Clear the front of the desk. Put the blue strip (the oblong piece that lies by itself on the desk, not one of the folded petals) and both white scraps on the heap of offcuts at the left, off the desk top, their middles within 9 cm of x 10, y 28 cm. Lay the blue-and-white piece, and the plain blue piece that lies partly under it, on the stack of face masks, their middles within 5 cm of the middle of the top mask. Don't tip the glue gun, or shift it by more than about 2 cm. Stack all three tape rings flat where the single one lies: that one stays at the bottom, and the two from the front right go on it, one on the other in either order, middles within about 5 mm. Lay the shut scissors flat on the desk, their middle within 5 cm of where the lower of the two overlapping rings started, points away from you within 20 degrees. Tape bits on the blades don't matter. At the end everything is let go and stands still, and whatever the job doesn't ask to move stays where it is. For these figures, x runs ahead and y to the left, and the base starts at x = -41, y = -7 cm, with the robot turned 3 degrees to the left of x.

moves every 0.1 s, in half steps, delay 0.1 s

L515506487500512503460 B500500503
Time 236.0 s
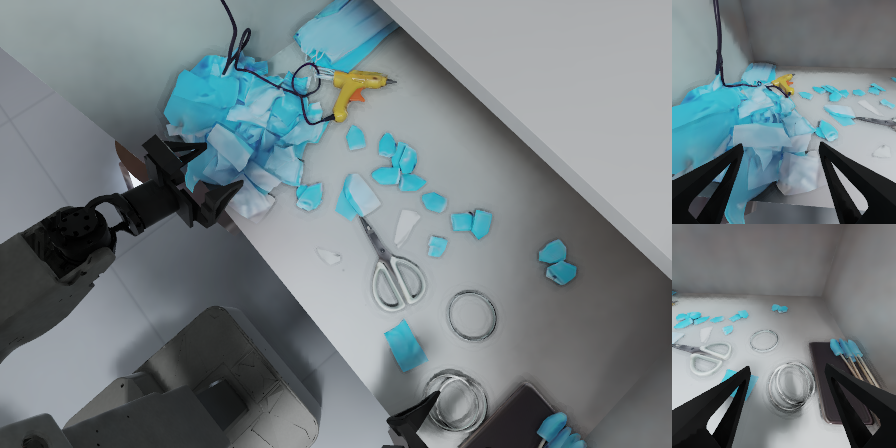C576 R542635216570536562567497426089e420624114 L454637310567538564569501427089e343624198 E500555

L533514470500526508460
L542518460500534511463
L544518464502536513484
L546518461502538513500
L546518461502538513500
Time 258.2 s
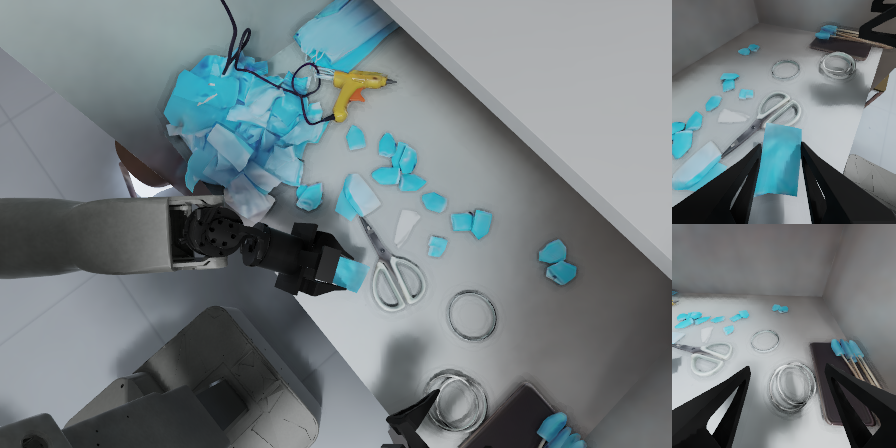C576 R542635217570536562567497426089e420624114 L503645268580558484474510404046e352622270 E500555

L454488529496478499500
L454482541497472497500
L458480537497476497500
L456488530497478497500
L453484536497474497500
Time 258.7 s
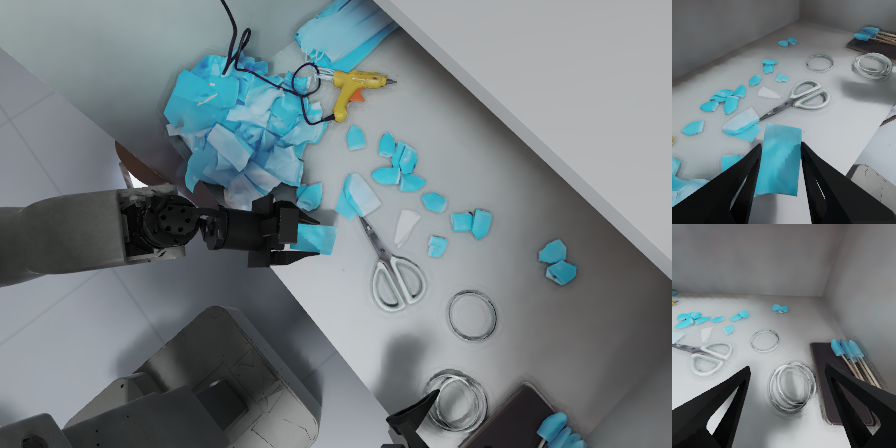C576 R542635217570536562567497426089e420624114 L491643281582557503497510401046e340621260 E500555

L457484534497476497500
L460484531497478497500
L456482536496474496500
L462480533496476496500
L460486531496476496500e477496466
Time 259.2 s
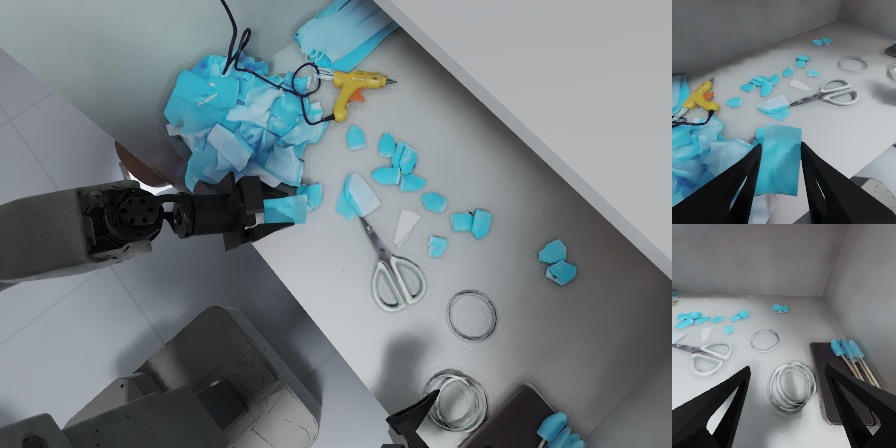C576 R542635217570536562567497426089e420624114 L480639293580555523521510403046e333621250 E500555

L458482537496474496500e480496465
L462480535498478496500
L461482540498476496500
L458482540497474494500
L463484531496476496500
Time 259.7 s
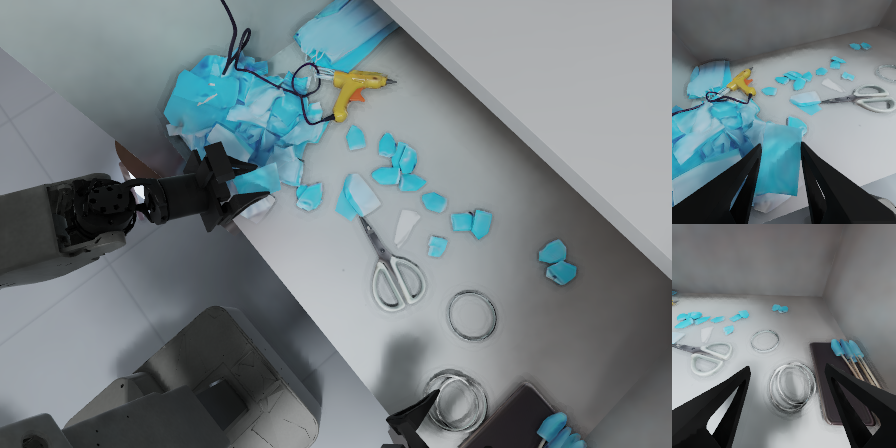C576 R542635217570536562567497426089e420624114 L469636304574554540542509410046e329621242 E500555

L462482535498476496500
L459480541497472494500e502504469
L462480538497476494500e500502476
L463480537498478496500
L456478544500472494500
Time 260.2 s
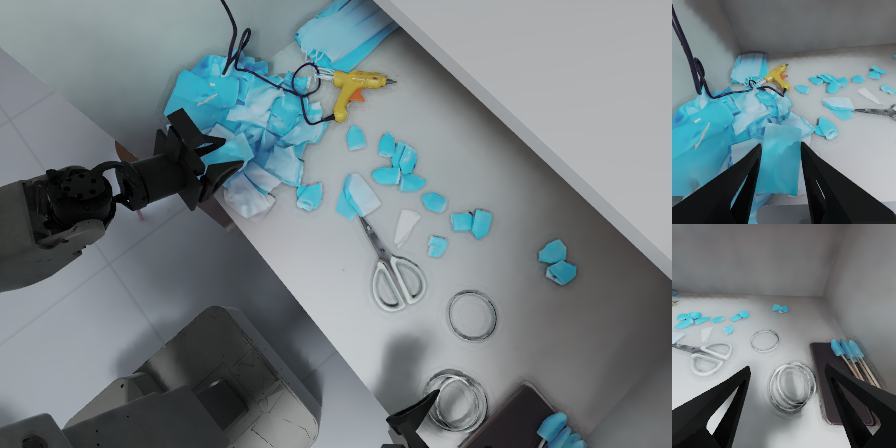C576 R542635217570536562567497426089e420624114 L459634314565553555561508421046e329622233 E500555

L463482537498476493500
L469486537497476494500e518508484
L465484550497472494500e525512491
L472482545500478494500
L482488546498480496500
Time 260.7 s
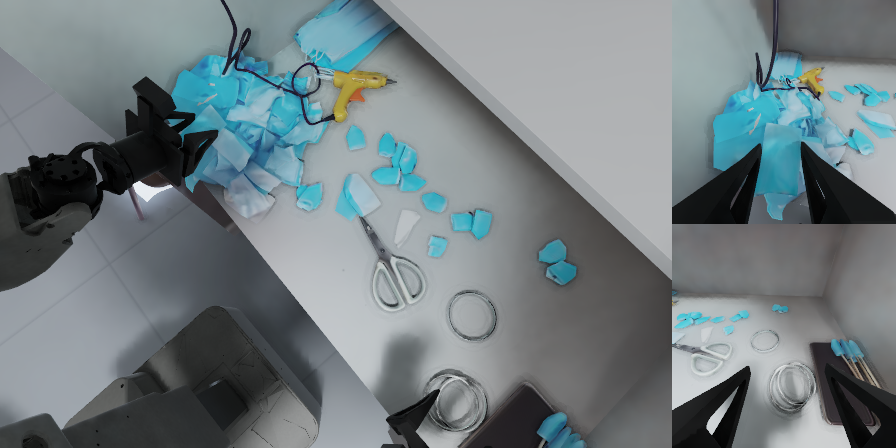C576 R542635217570536562567497426089e420624114 L446631326549552570579507439046e333624226 E500555

L493494543497482497500
L496494543496484496500e533514520
L497488535498488496500e517506526
L501492528500492497500
L500494527500492500500
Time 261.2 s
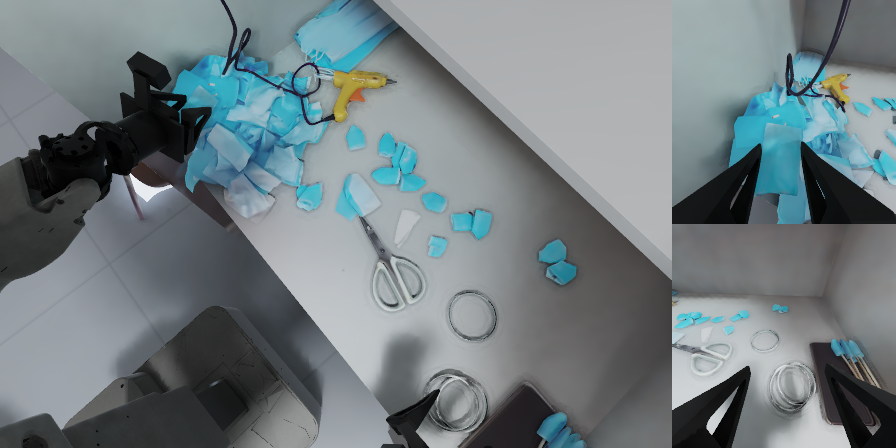C576 R542635217570536562567497426089e420624114 L443632335539554575587505451046e340627227 E500555

L502492524500494497500
L504490520500494497500e500498530
L504494517498494496500e494496533
L506494517
L505490518500498497500
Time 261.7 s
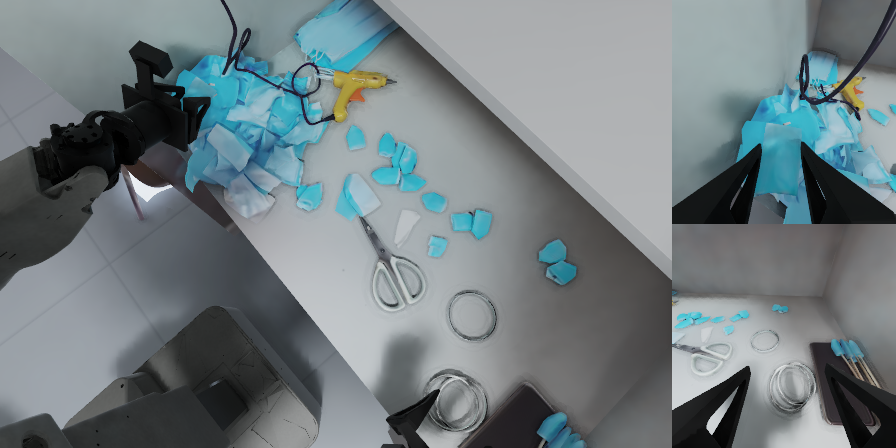C576 R542635217570536562567497426089e420624114 L442633339534555576590505457046e342628231 E500555

L505490513
L506490508500498497514e501498517
L504490504500500497513e496498516
L504490504501500499509
L506490503
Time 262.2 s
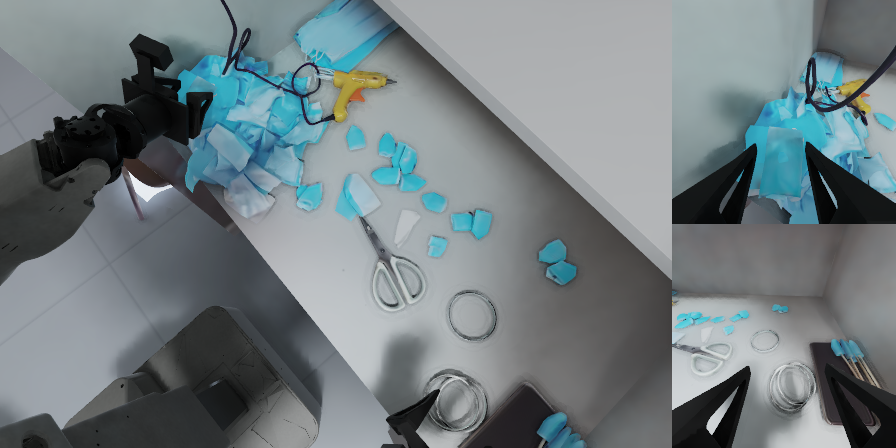C576 R542635217570536562567497426089e420624114 L442633342532555577591505459057e342628233 E500555

L507490501
L504492501
L503496500
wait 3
R503528497489500506500 L500504476505508494500
R504554496481498512500 L501510452509516490500
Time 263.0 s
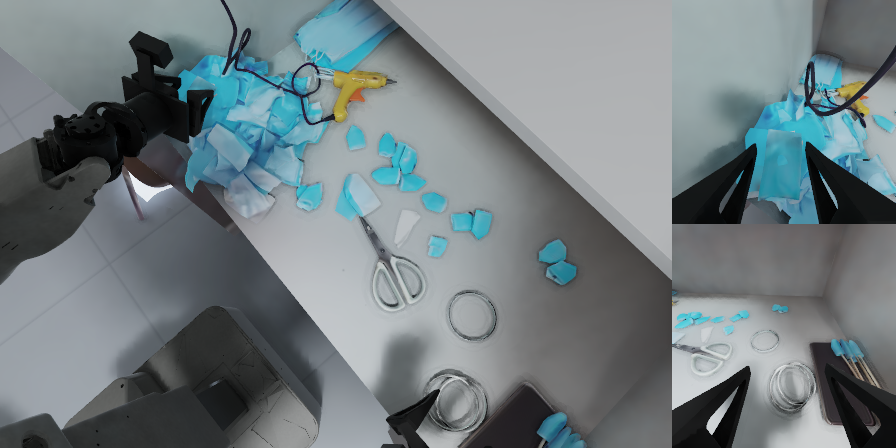C576 R542636217570537562567497426089e421624114 L443631342534553578591504458057e341627233 E500555

R507562495476498514500 L492524430514520491500
R510560495478498512500 L484538423512520492500
R507542501483498509500 L486530438510516493500
R506520500493498505500 L483524444511516494500
R501502501 L483522438514520491500
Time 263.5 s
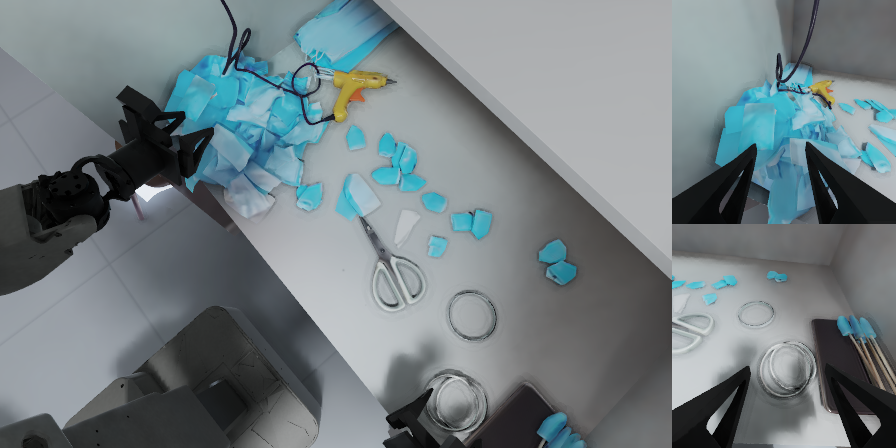C576 R543649215564553555568492427089e425626114 L443635328550541576584499445057e325620227 E500555

L485522445512518492500
L469534445506510500500
L465536441501508501500
L463534436500508500500
L461536437501510501500
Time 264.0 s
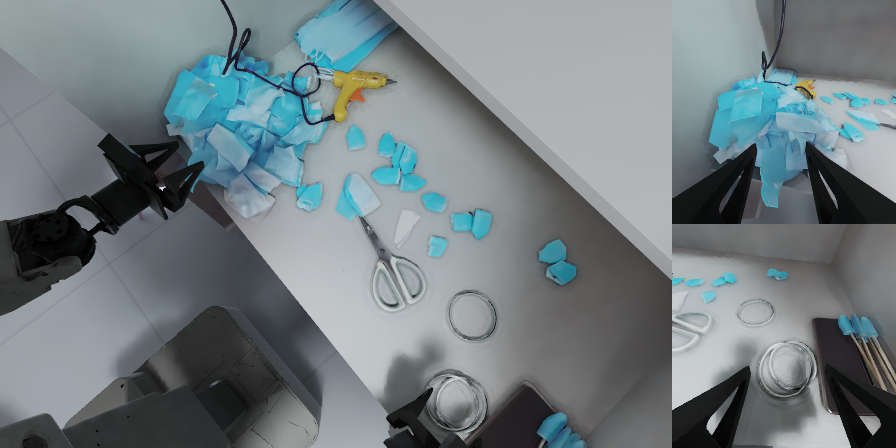C576 R543650215564554554568492428089e426626114 L439639314562529573576499435057e312610221 E500555

L458540437500510503500
L456538438500508503500
L459540438500508503500
L465542435497510503500
L463542436496510504500
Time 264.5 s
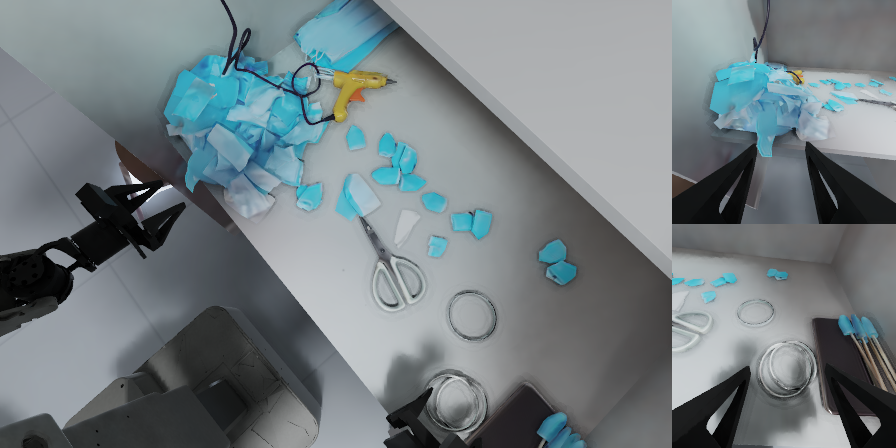C576 R543650215564554554569492428089e426626114 L431646299568528568571499430057e302600213 E500555

L466538439497510506500
L472538442497510506500
L478534450497510506500
L481526461499508504500
L486516477
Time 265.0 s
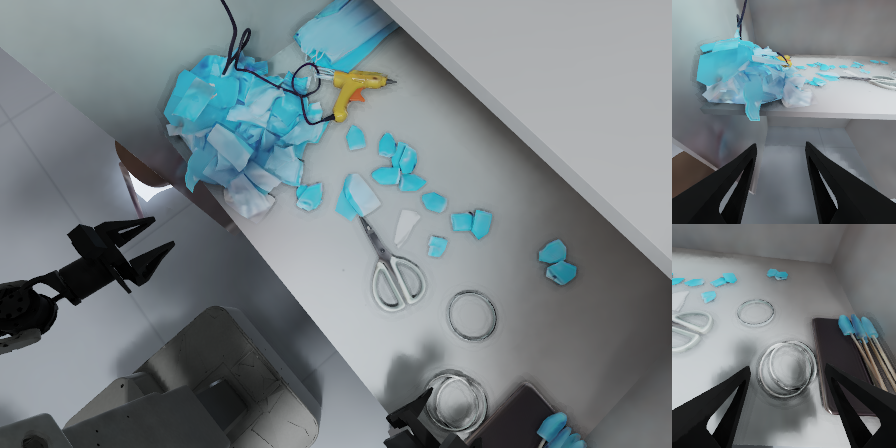C576 R543650215564554554569492428089e426626114 L425654286572531562566499424057e296593210 E500555

L489514479e487484518
L491512481499504501500e485486525
L491514481499506504500
L488512486
L491512486
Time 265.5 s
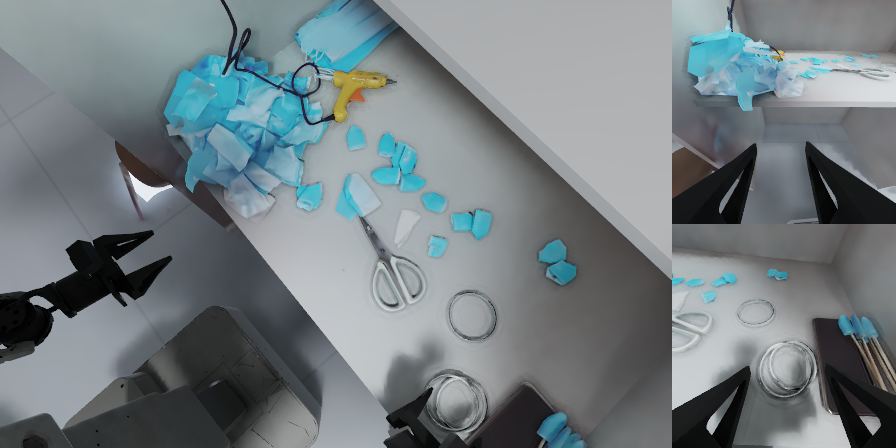C576 R543650215564554554569492428089e426626114 L424657281574532560563499422057e293590213 E500555

L491512486499502501500e487488526
L491512483e486486536
L491510489
L494504497
L494504500e496496510
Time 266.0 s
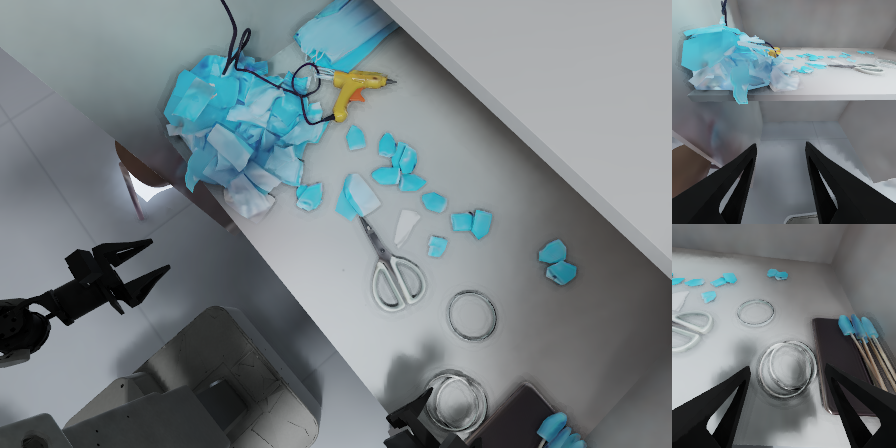C576 R543650215564554555569492428089e426626114 L423659278575533558561499421057e291588217 E500555

L494502500e496496510
hold
hold
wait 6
R500518503496496496500
R500530503495492493500
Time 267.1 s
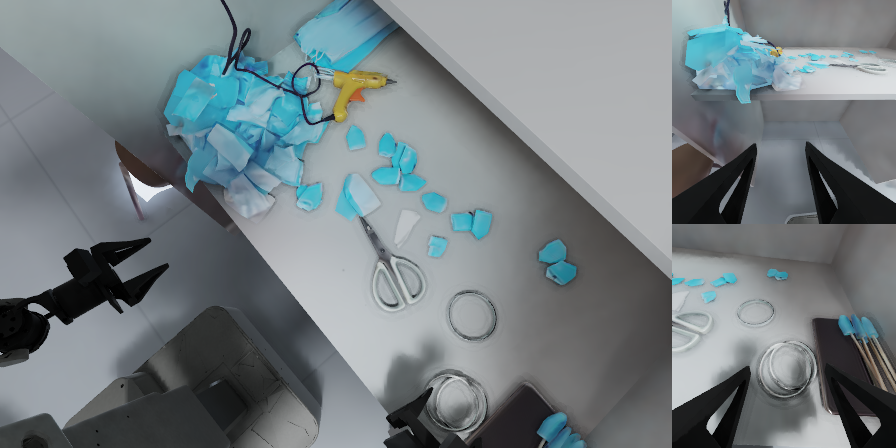C576 R543650215564554555569491428089e427626114 L422659278574533559562500422057e291587218 E500555

R499534501494492495500
R504528501496494496500
R505522507497496497500
R505518507497496497500
R505514507
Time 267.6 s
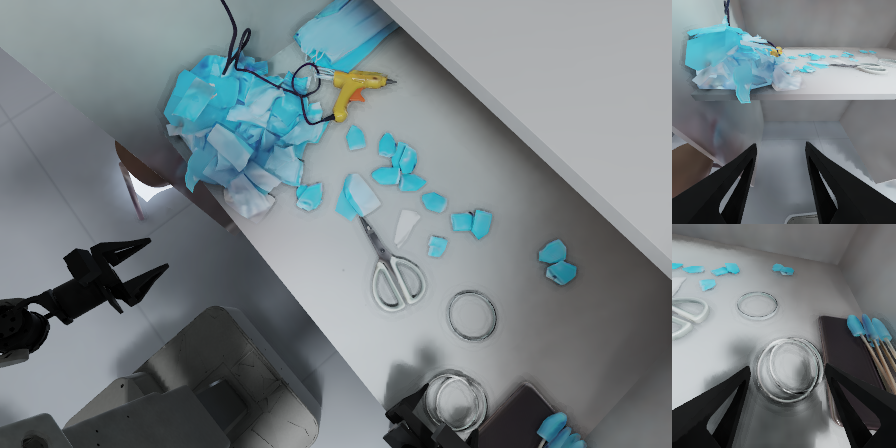C576 R544656216563553557572487432089e430626111 L422659278574533559562500422057e291587218 E500555

R509508508
R510506509
R510506512
R509504511
R505502507
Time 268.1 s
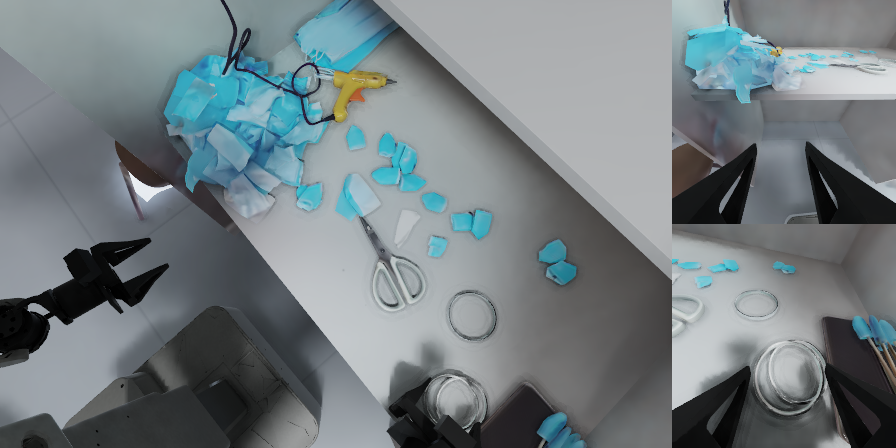C576 R546658218563553557572486433089e432627112 L422659278574533559562500422057e291587218 E500555

hold
R500502500500500500495
R500502500500500500495
R500502500500500500492
R500502500500500500492
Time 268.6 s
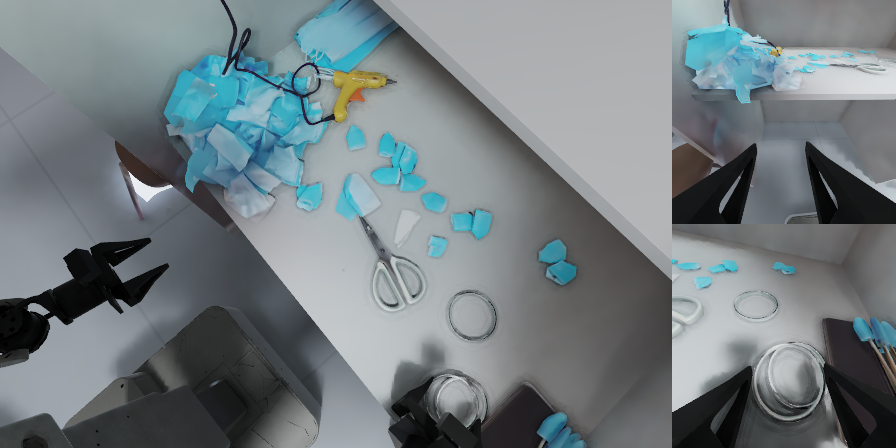C576 R546658218563553557572486433083e432627113 L422659278574533559562500422057e291587218 E500555

R500500500500500500492
R499500501500500500492
R500500500500500500495
R500500500500500500495
R500500500500500500506
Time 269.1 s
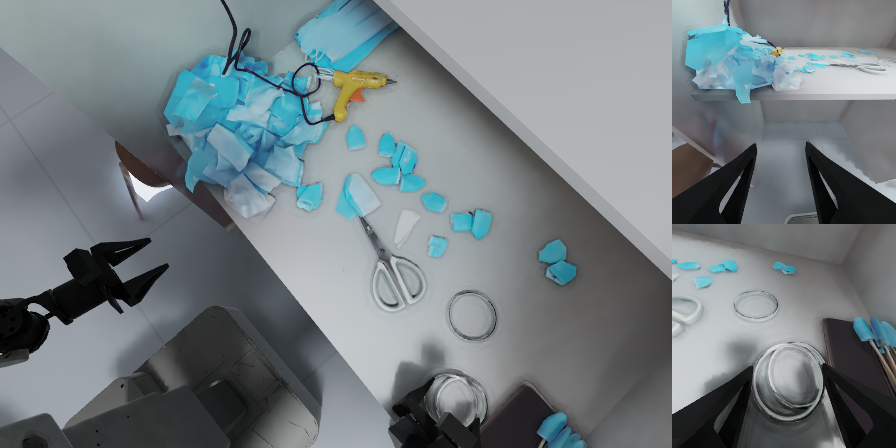C576 R546658218563553557572486433081e432627113 L422659278574533559562500422057e291587218 E500555

hold
hold
hold
R503480508510496493500
R505462515519494488500
R516468536517494496500
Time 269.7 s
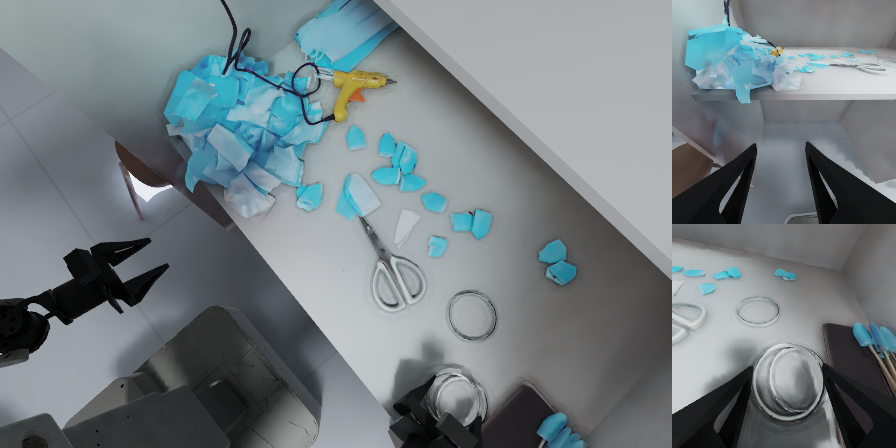C576 R547655220564547560573486433081e433627114 L422659278574533559562500422057e291587218 E500555

R523482554509492508500
R529482551505494507500
R534480558506496505500
R531492564503494511500
R528502567501494514500
